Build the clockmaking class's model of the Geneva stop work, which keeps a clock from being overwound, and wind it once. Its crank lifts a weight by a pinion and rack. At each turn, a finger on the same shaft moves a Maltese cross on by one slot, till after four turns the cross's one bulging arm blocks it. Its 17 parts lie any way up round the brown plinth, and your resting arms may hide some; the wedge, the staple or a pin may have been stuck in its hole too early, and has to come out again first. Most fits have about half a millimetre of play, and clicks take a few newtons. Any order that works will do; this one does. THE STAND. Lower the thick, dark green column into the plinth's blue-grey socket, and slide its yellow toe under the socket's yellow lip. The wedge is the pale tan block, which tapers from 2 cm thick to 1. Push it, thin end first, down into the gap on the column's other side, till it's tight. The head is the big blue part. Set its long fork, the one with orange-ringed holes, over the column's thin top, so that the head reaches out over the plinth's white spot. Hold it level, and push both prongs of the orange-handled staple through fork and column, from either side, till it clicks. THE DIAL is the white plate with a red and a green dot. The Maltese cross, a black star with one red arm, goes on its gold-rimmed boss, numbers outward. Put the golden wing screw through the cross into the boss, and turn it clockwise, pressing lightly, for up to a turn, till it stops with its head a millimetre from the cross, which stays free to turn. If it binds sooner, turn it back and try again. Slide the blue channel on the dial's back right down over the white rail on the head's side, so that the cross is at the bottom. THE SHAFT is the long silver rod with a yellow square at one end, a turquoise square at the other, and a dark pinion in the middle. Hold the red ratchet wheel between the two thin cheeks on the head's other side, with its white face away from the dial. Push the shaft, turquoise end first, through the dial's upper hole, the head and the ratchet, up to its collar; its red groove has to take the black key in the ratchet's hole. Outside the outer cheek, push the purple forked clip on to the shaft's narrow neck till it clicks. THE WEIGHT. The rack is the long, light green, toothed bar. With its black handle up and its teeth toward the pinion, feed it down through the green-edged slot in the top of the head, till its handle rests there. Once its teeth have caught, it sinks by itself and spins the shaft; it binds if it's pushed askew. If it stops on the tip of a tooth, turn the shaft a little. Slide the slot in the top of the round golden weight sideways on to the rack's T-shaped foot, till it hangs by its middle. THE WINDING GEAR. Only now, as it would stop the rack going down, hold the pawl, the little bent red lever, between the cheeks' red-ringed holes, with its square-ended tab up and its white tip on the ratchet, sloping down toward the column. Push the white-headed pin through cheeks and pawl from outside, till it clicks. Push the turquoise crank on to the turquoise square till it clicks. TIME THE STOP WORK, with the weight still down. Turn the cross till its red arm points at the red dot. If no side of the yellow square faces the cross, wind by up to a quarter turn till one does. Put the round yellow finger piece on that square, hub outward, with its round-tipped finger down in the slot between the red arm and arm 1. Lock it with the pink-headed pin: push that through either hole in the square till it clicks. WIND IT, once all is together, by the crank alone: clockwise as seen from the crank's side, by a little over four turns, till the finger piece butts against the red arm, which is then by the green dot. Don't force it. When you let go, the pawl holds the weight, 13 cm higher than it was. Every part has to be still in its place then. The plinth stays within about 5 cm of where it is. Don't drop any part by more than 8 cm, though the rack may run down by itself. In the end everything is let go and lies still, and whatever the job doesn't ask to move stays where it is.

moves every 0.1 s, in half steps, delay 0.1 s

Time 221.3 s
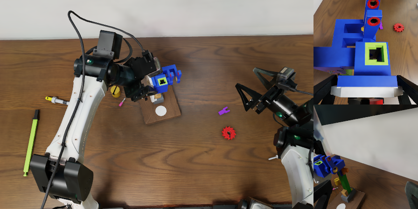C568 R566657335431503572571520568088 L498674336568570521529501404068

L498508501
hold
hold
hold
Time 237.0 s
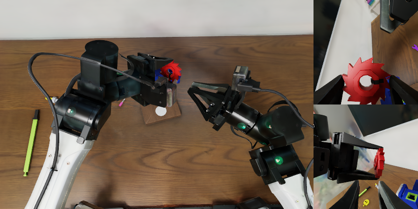C568 R521627310413493549540549577023 L510630323580535548503578438053

R506514508494508505500 L493474488509502495490
R505516506495506504500 L493474488509502495490
R505516506496504501500 L495476488507502496490
R505516506496504501500 L495484488506502498490
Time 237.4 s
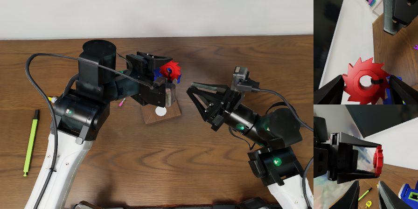C568 R521627310414492551540552575023 L510628322581533548503580440053

R504512505 L498490494
R503508503 L499496498
hold
hold
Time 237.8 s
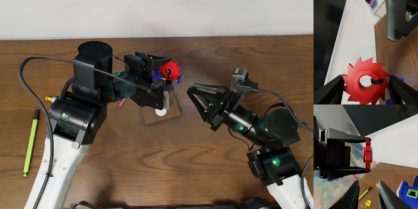C568 R521629311415493552541554574023 L509626321582531548503581442053

hold
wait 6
R497500503500500500509
R491498505500500500509
R488498507499500498505
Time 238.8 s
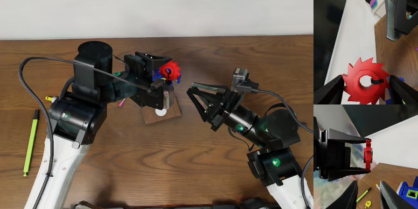C568 R521628311415492552541553574029 L509626321582531548503581442053

R486498511
R487494516
R487488513
R487480513
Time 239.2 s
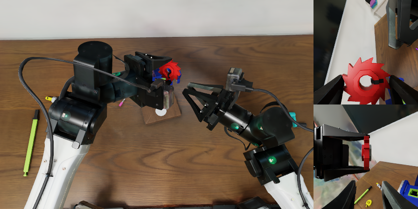C568 R518631312415495552541555573031 L509626321582531548503581442053

R488474510
R489472512506502501500
R489472512506502501500
R487472513508502501500
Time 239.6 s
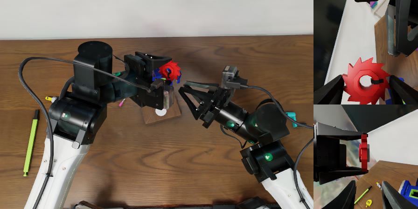C568 R517631313415495552541556572031 L509626321582531548503581442053

R486472511508502501500
R486472511508500501500
R488470510508500501500
R488470510508502501500
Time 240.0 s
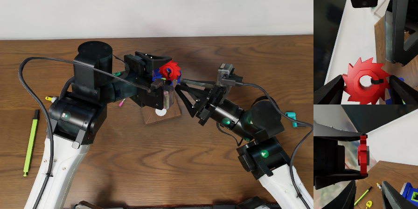C568 R514631315415495552541556572031 L509626321582531548503581442053

R486470511508502501500
R487470513508502501500
R487470513508502501500
R492472509508502501500
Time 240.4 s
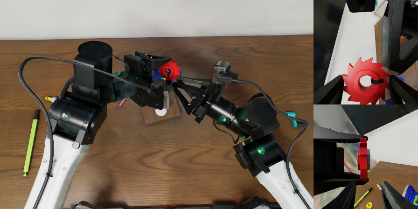C568 R512631316415495552541556572031 L509626321582531549504581442053

R495470507508500501500
R495474504507500499500
R497474503507500499500
R497476503507500499500
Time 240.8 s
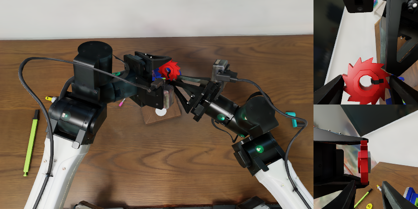C568 R512630317415495553541556572031 L509626321581531549504581442053

R497476503507500499500
R498482501507500499500
R498492501
hold
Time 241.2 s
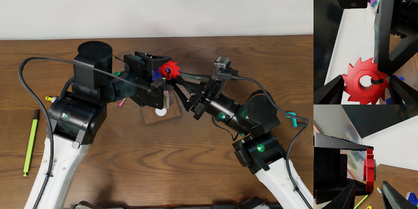C568 R512627317415493552541554574031 L509626321581531549504581442053

hold
hold
hold
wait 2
R500500500500500500468
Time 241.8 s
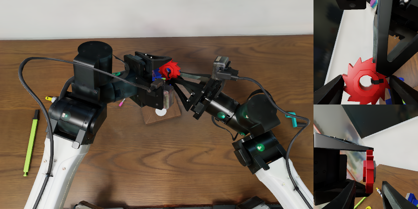C568 R511627317415493552541553574031 L509626321582531549504581442053

R500500500500500500468
R500500500500500500490
R499500498500500500493
R499500498500500500493
